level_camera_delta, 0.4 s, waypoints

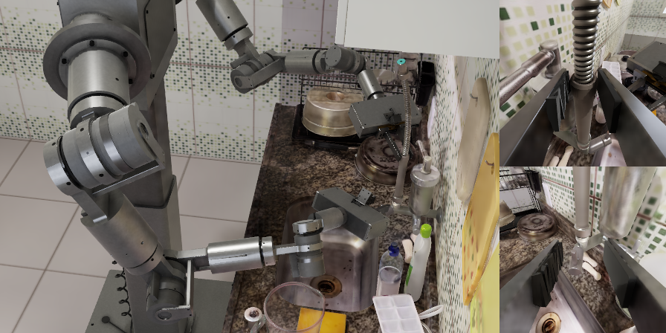R 322 1195 1334, 67 36 65, 70 0 -72, 36. L 382 1088 1402, 28 31 -91, -95 1 -30, 24. Base. Camera 1447, 0 63 78, 100 0 0

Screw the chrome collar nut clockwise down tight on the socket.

R500500500500500500499 L500510500500500500476 B500500500
